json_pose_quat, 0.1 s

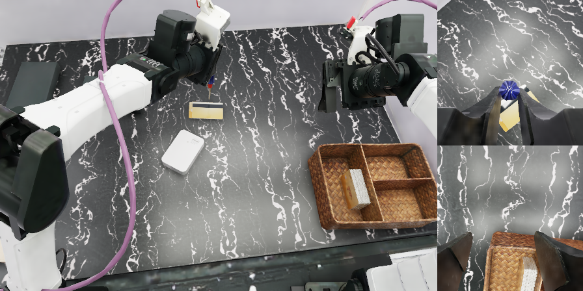R 391 -284 175, 56 10 -82, 17 -99 0, 72. L 500 -2 160, 70 -53 -48, -62 -79 -2, 19. Camera 3 18 708, 46 -6 -89, -2 -100 6
{"right": {"position": [0.391, -0.284, 0.175], "rotation": [0.027, -0.951, -0.081, -0.298], "gripper": 0.072}, "left": {"position": [0.500, -0.002, 0.160], "rotation": [0.158, 0.812, -0.285, 0.484], "gripper": 0.019}}

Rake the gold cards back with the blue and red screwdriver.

{"right": {"position": [0.391, -0.284, 0.176], "gripper": 0.073}, "left": {"position": [0.488, -0.001, 0.175], "rotation": [0.167, 0.811, -0.289, 0.480], "gripper": 0.000}}
